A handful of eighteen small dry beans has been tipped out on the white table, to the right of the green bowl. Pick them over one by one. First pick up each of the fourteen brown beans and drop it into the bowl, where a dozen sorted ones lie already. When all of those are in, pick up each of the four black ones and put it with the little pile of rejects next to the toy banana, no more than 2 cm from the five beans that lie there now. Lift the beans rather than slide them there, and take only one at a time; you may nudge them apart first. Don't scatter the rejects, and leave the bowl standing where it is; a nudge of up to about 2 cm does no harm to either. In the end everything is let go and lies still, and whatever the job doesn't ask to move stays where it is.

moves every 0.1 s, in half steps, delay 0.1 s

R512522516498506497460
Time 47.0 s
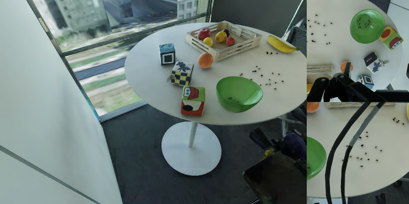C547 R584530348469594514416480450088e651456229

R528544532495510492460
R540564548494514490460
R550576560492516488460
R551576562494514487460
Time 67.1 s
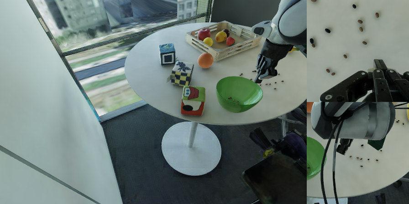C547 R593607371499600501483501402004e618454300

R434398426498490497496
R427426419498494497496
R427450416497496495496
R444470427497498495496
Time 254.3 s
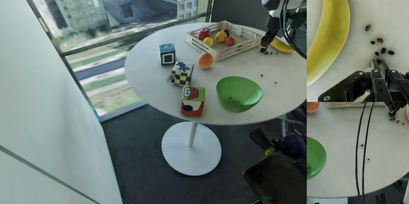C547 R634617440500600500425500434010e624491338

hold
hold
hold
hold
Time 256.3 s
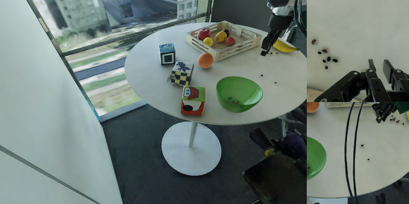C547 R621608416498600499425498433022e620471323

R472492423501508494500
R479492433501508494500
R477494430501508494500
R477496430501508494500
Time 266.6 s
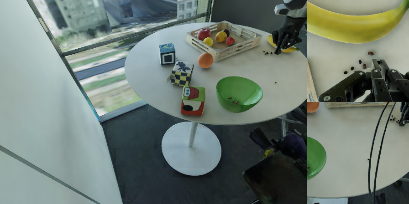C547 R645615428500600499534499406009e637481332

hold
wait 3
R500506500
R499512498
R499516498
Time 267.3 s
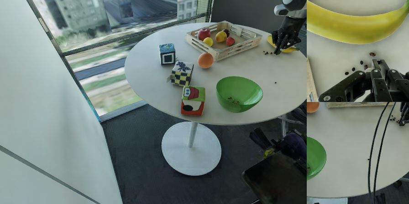C547 R645615428500600500535500406009e637481332

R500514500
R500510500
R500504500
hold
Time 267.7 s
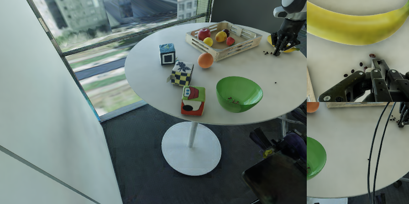C547 R645617428500600500535500406009e637482333

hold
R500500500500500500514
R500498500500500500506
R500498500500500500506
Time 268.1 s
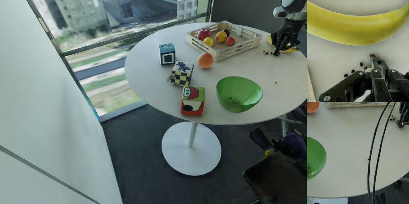C547 R645617428500600500535500406013e637482333

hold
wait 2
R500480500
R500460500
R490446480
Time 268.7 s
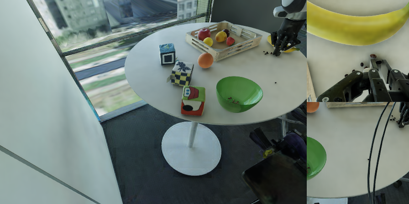C547 R645617429500600501535501406015e637482332

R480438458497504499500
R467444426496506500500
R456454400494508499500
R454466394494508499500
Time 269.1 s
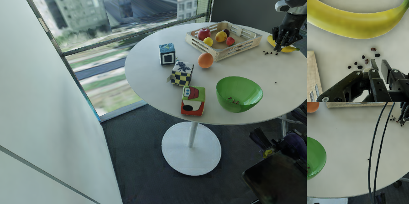C547 R643611427500600502535502406015e636478329

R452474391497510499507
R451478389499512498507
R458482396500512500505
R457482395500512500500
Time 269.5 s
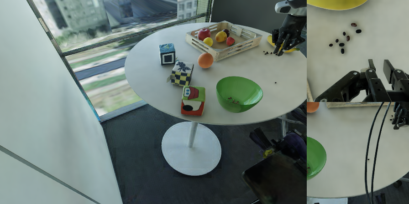C547 R636609415500600500534500406022e633470323

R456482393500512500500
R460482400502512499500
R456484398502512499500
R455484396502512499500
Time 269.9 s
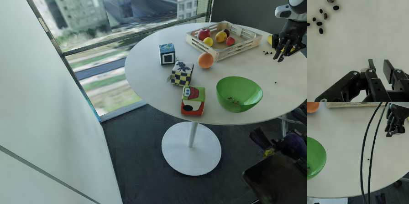C547 R630609404499600500532500405022e631465317

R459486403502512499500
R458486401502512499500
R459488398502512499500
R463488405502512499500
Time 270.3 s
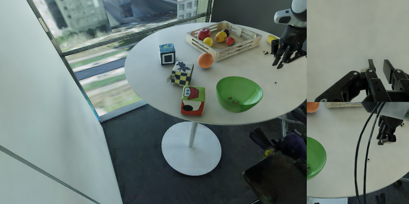C547 R623609392499600500530500404022e629460312

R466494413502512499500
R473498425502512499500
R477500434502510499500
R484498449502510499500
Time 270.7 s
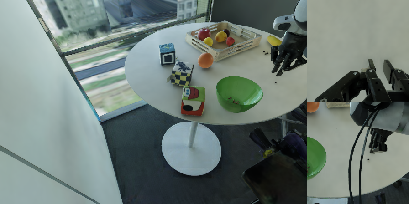C547 R618610382499600500527500404022e627458308

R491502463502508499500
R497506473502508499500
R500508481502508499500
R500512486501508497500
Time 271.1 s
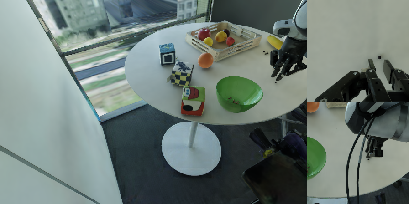C547 R616612378499600500527500404022e626457307

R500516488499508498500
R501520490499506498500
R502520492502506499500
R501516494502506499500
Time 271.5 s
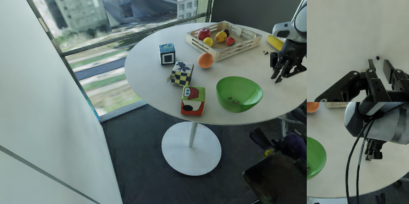C547 R616614377500600500526500403022e626458308

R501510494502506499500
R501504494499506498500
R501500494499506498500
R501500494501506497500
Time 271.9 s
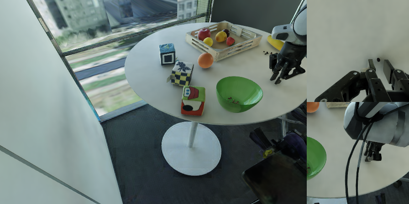C547 R616615377499600500526500403022e626459309

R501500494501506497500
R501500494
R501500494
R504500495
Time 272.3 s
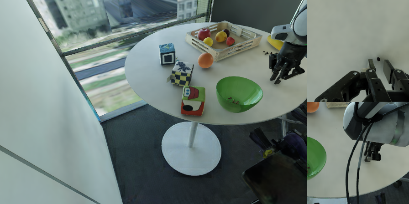C547 R616615377500600500524500403022e626459309

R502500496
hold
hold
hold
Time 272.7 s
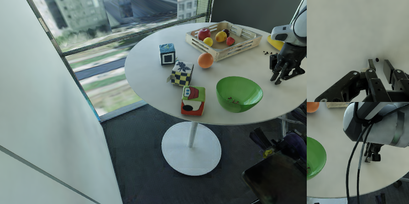C547 R616616376501600500523500403022e625459309

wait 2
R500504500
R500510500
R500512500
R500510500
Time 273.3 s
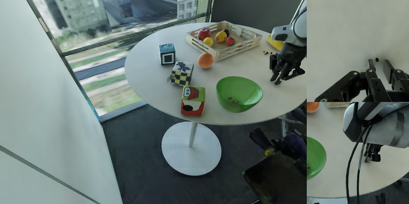C547 R616616376501600500524500403022e625459309

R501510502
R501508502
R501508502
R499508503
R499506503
